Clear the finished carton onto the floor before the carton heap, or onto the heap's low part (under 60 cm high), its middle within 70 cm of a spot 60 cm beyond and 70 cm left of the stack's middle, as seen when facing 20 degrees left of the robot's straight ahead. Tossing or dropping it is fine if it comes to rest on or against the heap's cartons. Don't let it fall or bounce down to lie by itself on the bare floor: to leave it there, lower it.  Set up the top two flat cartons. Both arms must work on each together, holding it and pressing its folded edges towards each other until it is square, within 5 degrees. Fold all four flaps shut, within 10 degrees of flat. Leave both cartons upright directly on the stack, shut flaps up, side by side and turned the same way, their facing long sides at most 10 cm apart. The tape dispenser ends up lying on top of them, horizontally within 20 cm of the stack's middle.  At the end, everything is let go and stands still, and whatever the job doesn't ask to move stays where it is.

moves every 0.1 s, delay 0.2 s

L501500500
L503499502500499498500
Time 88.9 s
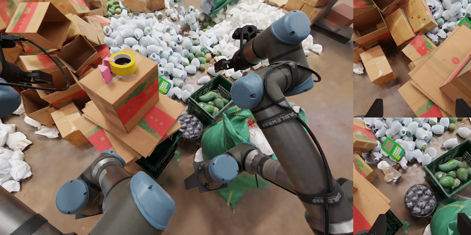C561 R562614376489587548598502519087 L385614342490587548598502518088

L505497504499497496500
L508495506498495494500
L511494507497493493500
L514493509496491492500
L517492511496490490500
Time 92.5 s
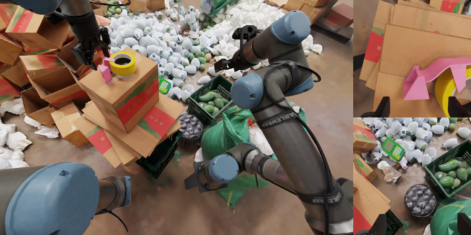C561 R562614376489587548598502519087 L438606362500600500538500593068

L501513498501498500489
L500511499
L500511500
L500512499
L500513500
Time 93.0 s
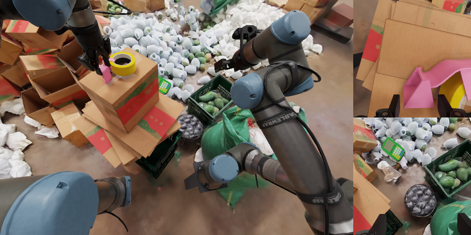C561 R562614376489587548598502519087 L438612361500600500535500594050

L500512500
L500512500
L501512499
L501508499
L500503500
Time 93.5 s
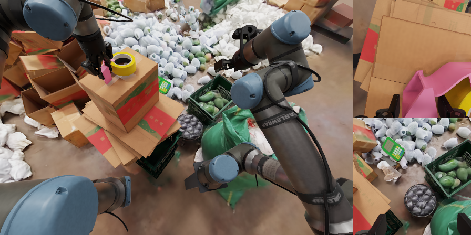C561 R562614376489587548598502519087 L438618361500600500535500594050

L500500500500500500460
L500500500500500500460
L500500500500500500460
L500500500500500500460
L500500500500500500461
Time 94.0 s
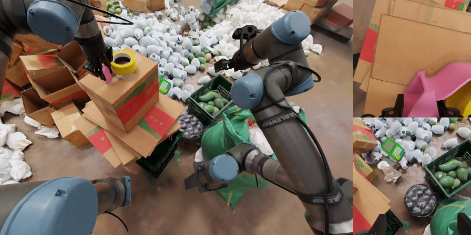C561 R562614376489587548598502519087 L439619361500600500535500594040

L500500500500500500461
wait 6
L500494500
L500488500
L500483500
L500484500
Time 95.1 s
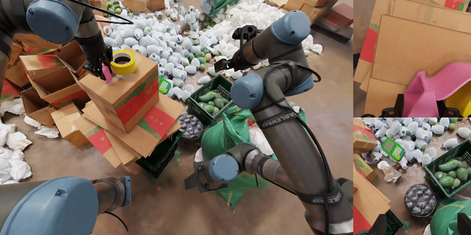C561 R562614376489587548598502519087 L439618361500600500535500594040

L500484500
L500484500
L500483500
L500486500
L500493500
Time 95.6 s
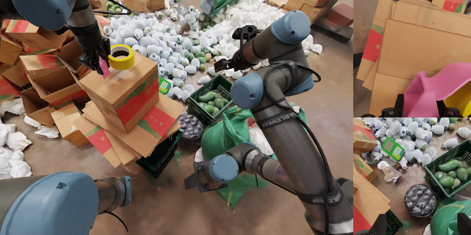C561 R562614376489587548598502519087 L439611361500600500535500594040

hold
hold
hold
L493499493500497500490
L475499475500487500490
L453499448500472500490
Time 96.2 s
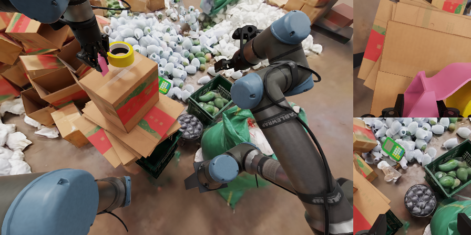C561 R562614376489587548598502519087 L438608361500600500535500594040

L442504423500459500490
L445512407500451500490
L458522402500448500490
L474531408500448500490
L489536423501453500490
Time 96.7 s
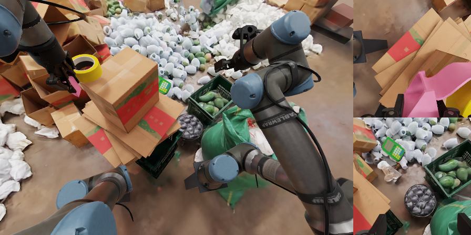C561 R562614376489587548598502519087 L420610337500600500490500600040

L499534444501462500490
L502524466501476500490
L502511486500490499490
L501502497
L501500500
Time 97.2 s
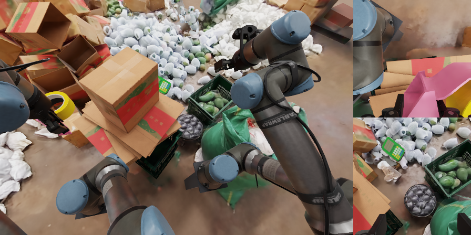C561 R562614376489587548598502519087 L413624304500600500429500570040

hold
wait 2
L499504502
L496516507500498500490
L492534514500495500490
L491552520500493500490
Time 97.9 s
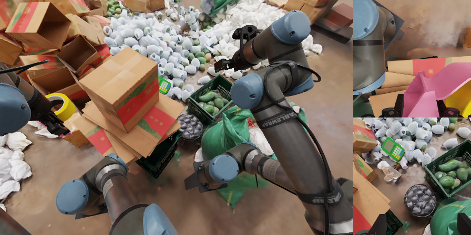C561 R562614376489587548598502519087 L414625303501600500429500570040

L493567523500491500490
L498578522500491501490
L503586518499490500490
L509588512499490500490
L513585505500490500490
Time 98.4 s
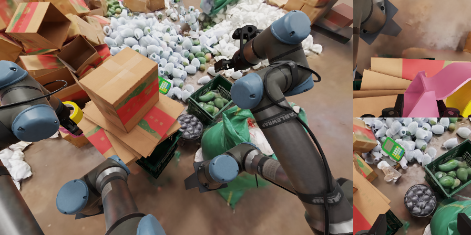C561 R562614376489587548598502519087 L411653313500600501420500561040

L517578499500491501490
L517566495500492500490
L515551493500494500490
L509531495500496500490
L505514498
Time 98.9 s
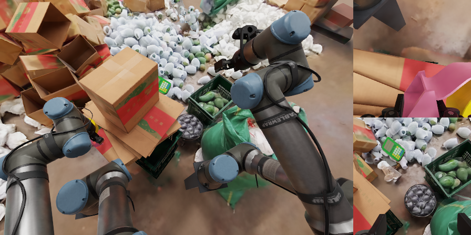C561 R562614376489587548598502519087 L417689314500600500413500548040

L501503500
hold
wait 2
L499506499
L499512499
L500516500
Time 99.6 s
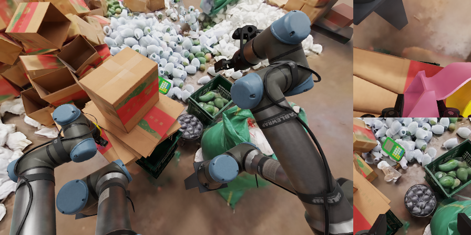C561 R562614376489587548598502519087 L419694313500600500411500546040

L500514500
L500512500
L500510500
L500509500
L500509500
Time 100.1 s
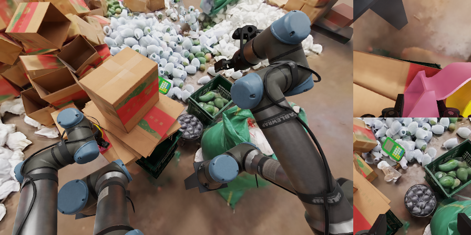C561 R562614376489587548598502519087 L419700313500600500411500546040

L500505500
L499502500
L499500500500500500514
L499500500500500500513
L500500500500500500513
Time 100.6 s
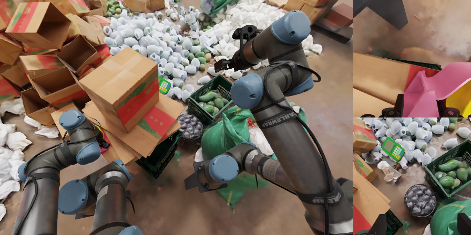C561 R562614376489587548598502519087 L419703313500600500411500546040

L500500500500500500506
hold
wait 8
L500494500
L500488500
L500483501
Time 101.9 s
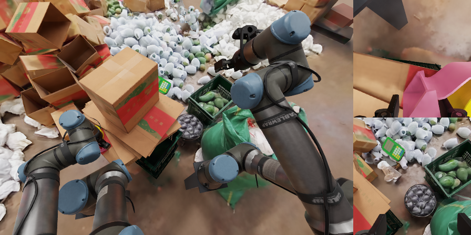C561 R562614376489587548598502519087 L419703313500600500411500546052

L500483501
L500483501
L500485500
L500485500
L500484500
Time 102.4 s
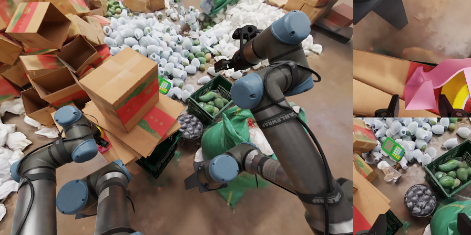C561 R562614376489587548598502519087 L419697313500600500411500546052

L500483500
L500483500
L500483500
L500485501
L500491501
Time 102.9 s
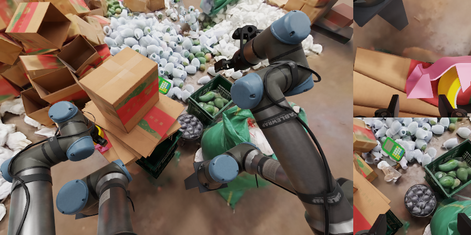C561 R562614376489587548598502519087 L419690313500600500411500546052

L500497500
hold
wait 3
L501496503501500498500
L504485512505501494500
L507468525510503489500
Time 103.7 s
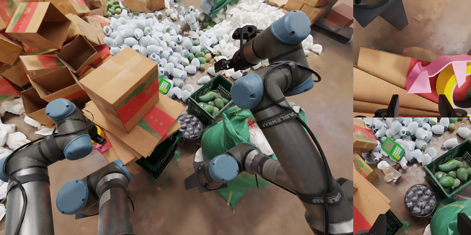C561 R562614376489587548598502519087 L419686313500600500411500546052

L509450535515504486500
L508436542520504484500
L505426545524503485500
L501423544525503487500
L499425538524503491500
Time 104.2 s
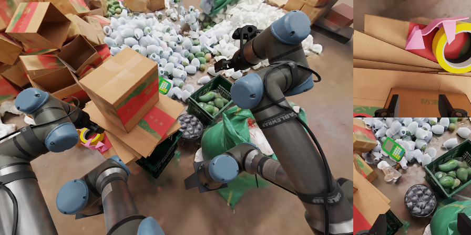C561 R562614376489587548598502519087 L422666326520596520414507551052

L497437529520502494500
L498458518514501497500
L499481508506500499500
L500495502
hold
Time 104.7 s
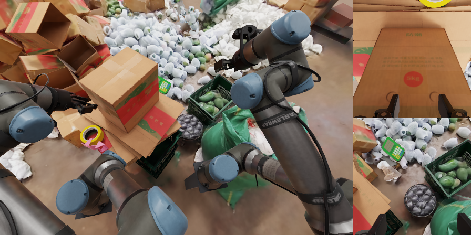C561 R562614376489587548598502519087 L422639340531582547417500555052

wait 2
R499500501
R494499503499497499500
R488499506498492499500
R481498509497487498500
R475499512496484498500
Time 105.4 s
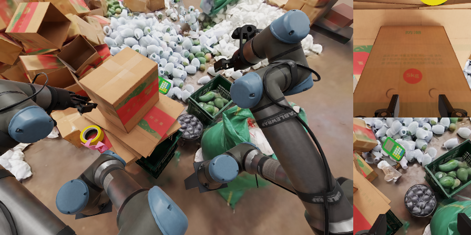C561 R561614377489588547598502521087 L422638340531582548417500555052

R469498515496482498500
R464499518495478498500
R460500520495475498500
R456501523495473499500
R453502524496472500500
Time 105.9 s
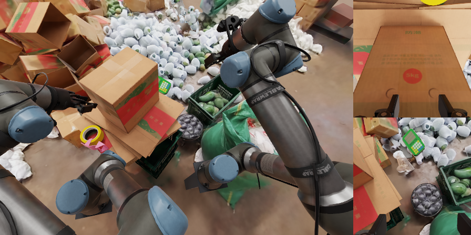C561 R548613383479591536588501548087 L422638340531582548417500555052

R450503526496470501500
R448505527497468502500
R447507528497468504500
R447509529498468505500
R447511529498469506500
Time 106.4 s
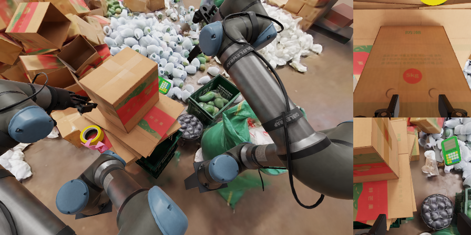C561 R528614393467592519561505579087 L422638340531582548417500555052

R448513530500469508500
R449515529500471509500
R452516528501472510500
R455517527501474510500
R458518525502476511500
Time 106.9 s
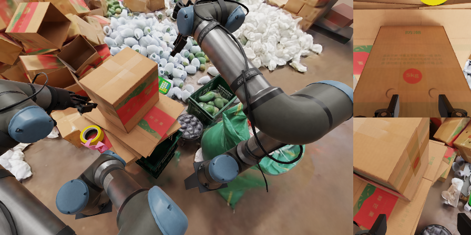C561 R502620408451587496510510599087 L422638340531582548417500555052

R462518524502479511500
R466517521502481511500
R470516519502484510500
R475514516502487509500
R481512513502490507500
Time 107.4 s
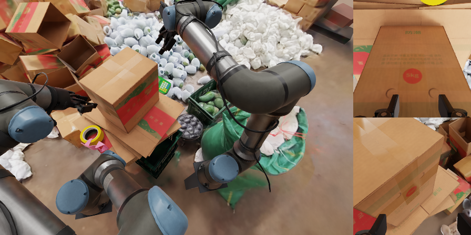C561 R483628419441578479473506596087 L422638340531582548417500555052

R486509510502492505500
R492506506501495503500
R496503503
hold
hold
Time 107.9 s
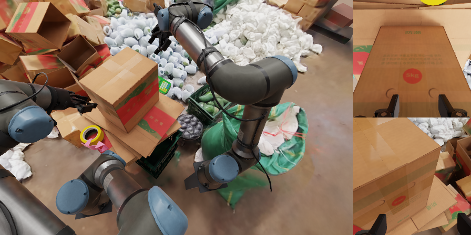C561 R476632424438573473460500592087 L422638340531582548417500555052

hold
hold
R499502497500500500485 L501500501
R497504494500500500485 L502500501
R496506491500500500471 L503501501500500499506
R495504490500500500485 L504501501500500499506
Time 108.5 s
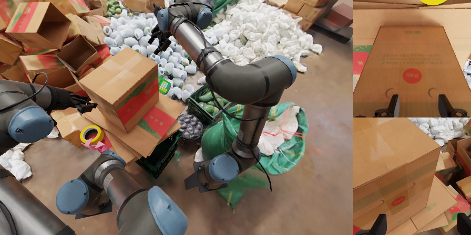C561 R476632424438573472460500591087 L422638340531582548417500555052

R495504490500500500472 L504501501500500499508
R495503490500500500485 L504501501
R495503491500500500471 L503502501500500500506
R496503491500500500484 L504502501
R497502494501500500486 L503501501
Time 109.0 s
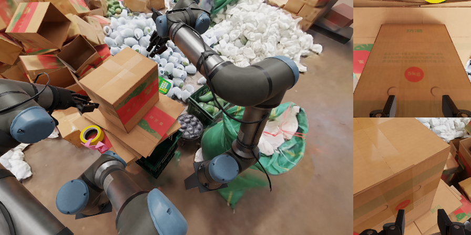C561 R474635419438573472460501592044 L423638341532582548416500555061

R497502494501500500485 L503501500
R497502494501500500486 L502501500
R497502493500500500485 L502501500
R498501494500500500484 L502501500500500500506
R498501494500500500485 L502501500500500500506
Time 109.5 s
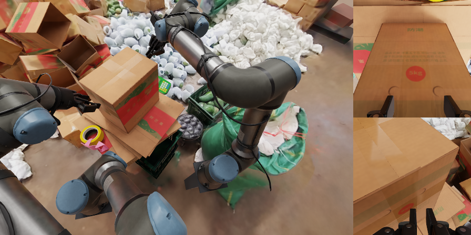C561 R472637417438573472460500592016 L424639341532582548417500555064

R497501494500500500485 L502501500500500500505
R497501495 L502501500
R498500497 L502501500
R499500497 L502501501
R498499496 L502500502
